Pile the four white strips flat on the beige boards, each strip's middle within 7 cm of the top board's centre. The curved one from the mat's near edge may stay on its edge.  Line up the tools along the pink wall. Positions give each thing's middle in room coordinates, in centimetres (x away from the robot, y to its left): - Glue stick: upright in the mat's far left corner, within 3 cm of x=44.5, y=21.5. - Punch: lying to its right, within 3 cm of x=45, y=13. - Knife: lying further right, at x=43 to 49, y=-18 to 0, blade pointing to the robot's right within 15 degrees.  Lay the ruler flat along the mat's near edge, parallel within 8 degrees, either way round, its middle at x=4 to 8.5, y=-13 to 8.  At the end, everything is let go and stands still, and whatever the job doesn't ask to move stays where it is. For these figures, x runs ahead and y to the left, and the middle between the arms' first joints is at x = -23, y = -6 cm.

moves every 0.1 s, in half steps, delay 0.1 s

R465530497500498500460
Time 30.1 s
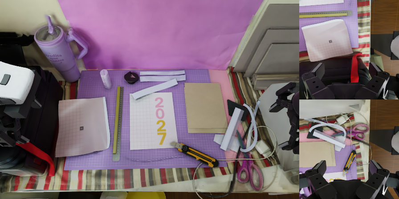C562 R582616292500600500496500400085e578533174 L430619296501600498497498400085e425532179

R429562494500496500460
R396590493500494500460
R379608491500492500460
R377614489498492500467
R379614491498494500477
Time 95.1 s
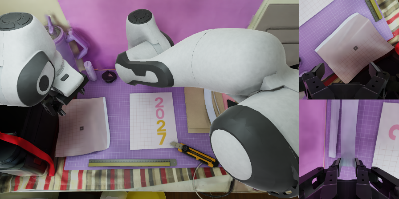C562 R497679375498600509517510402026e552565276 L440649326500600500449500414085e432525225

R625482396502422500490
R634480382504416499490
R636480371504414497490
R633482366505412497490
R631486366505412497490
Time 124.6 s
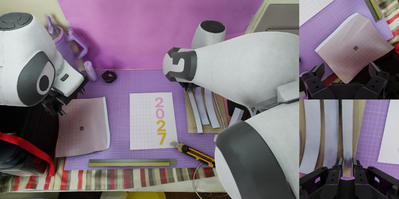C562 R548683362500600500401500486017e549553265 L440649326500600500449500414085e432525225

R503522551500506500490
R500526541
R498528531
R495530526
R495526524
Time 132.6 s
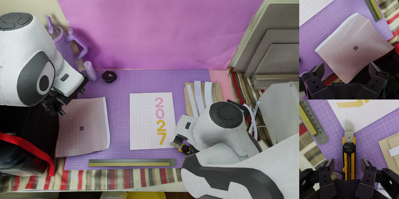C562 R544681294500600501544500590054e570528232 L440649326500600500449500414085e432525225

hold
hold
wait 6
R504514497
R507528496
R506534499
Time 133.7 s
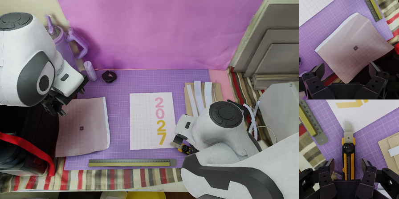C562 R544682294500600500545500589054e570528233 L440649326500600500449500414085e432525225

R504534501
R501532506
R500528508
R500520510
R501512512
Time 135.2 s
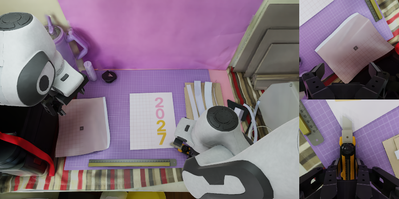C562 R545688294500600500545500590029e569531240 L440649326500600500449500414085e432525225

R500450498
R500420498
R499424496
R501436494
R501458487
R505474483
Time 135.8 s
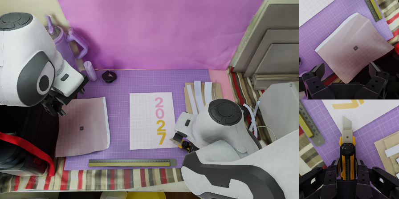C562 R544680296500600502545498589029e570528233 L440649326500600500449500414085e432525225

R506484478
R506486478
R505486483
R506488489
R505490495
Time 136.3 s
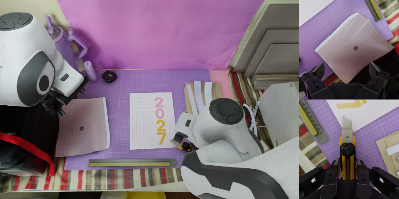C562 R544679295500600500545500589029e571527230 L440649326500600500449500414085e432525225

R506496499
hold
hold
R498504502
R496504503
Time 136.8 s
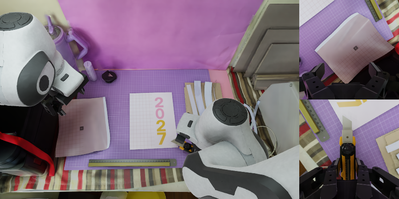C562 R545678294500600500545500590029e572526227 L440649326500600500449500414085e432525225

R496504503
R498504502
R498504502
R498504502
R498504502
R498504502
R498502502
R497502505
R486500540498530502490
R473500575496562503490
R463500606495586505490
R458504619493596506490
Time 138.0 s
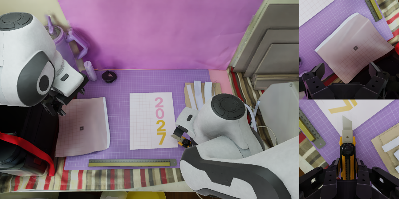C562 R544677296499600500554500584029e571527229 L440649326500600500449500414085e432525225

R459510623493602506490
R459512625493604506490
R461512625493604506490
R459510623493604506490
R455508624495604507490
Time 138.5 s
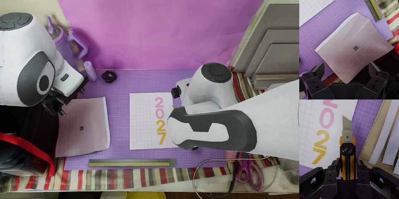C562 R536677320493600500596506529029e568533244 L440649326500600500449500414085e432525225

R453506624495606507490
R453504624497606507490
R453502626499604506490
R454502628499604506490
R454500628501604506490
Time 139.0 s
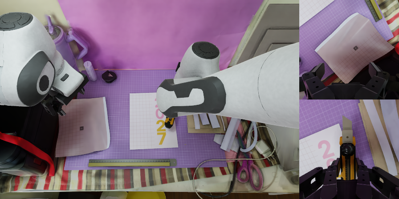C562 R529678342489599505592512463029e562540256 L440649326500600500449500414085e432525225

R454500630503604504490
R454498630503604504490
R452498633505604503490
R453496635507606503490
R457502628506598501490
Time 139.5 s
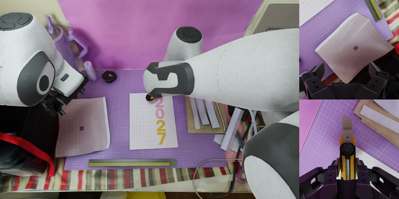C562 R521679363492599513549515414029e553550264 L440649326500600500449500414085e432525225

R460508621506590499490
R469522594506566499490
R478534572506544499490
R488530548504526497490
R495520534504514497490
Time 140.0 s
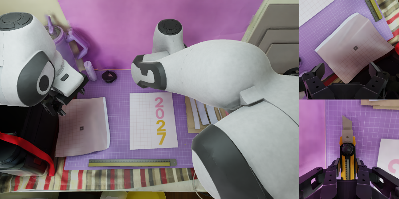C562 R516684377498599517507517402029e543562270 L440649326500600500449500414085e432525225

R498506527504508497490
R497496523504506499490
R496492521504506499490
R498492519504506499490
R498492519504504499490
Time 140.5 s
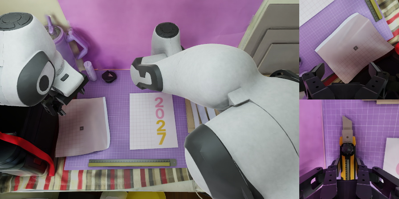C562 R515688379499599517504517402029e542566272 L440649326500600500449500414085e432525225

R498492519
R498492519504504499517
R498492519504504499517
R497492517504504499517
R498494511504502497510
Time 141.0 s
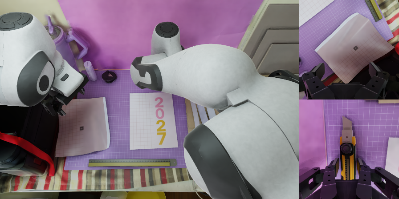C562 R515688380499598518503518402040e542566272 L440649326500600500449500414085e432525225

R499494504
R500496500
hold
R504498497
R504498497
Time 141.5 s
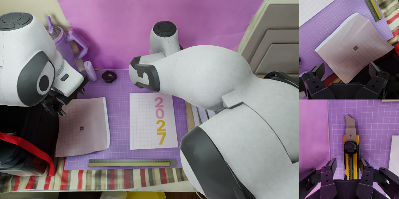C562 R515687382500598519502519402046e541567272 L440649326500600500449500414085e432525225

R504498497
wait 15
R502470489
R505440483
R526420460494496501539
R550410436492492502539
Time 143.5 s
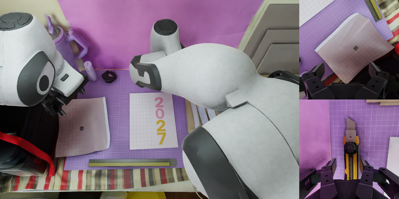C562 R516683381500598519503519402048e542564270 L440649326500600500449500414085e432525225

R578420412488488501536
R595432396486484501527
R605444386484480499518
R608450383484480499509
R606452382484478499500
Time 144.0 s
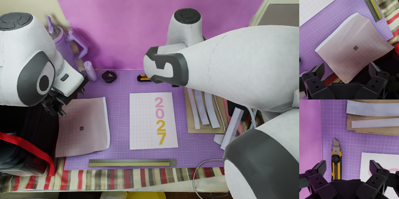C562 R528671369500599513508512401085e550550262 L440649326500600500449500414085e432525225

R602452384486478501500
R598458385486478501500
R597464388486478501500
R567476418490484502500
R534484450496488503500
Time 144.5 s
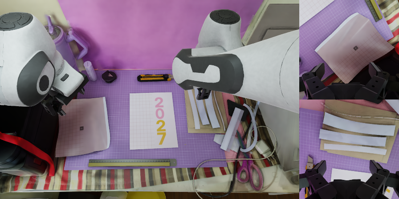C562 R548664350501600502519502402085e562537251 L440649326500600500449500414085e432525225

R510492478498492502500
R498498492500494502500
R496502499
R496502501
R495500503
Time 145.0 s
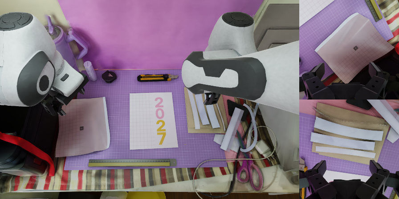C562 R553662343500600499522499403085e566534246 L440649326500600500449500414085e432525225

R495500503
R495500503
R497500505
R497500505
R499500504
R499500504
R499500504
R499500504
hold
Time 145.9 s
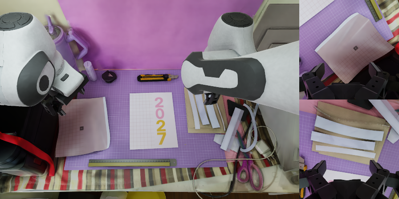C562 R553662343500600500524500403085e566534246 L440649326500600500449500414085e432525225

hold
hold
hold
hold
hold
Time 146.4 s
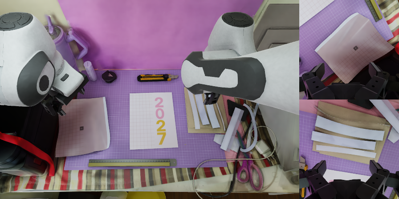C562 R553662343500600500524500403085e566534246 L440649326500600500449500414085e432525225

hold
hold
hold
hold
hold
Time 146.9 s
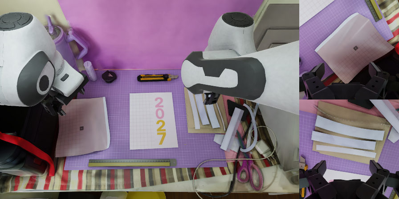C562 R553662343500600500524500403085e566534246 L440649326500600500449500414085e432525225

done
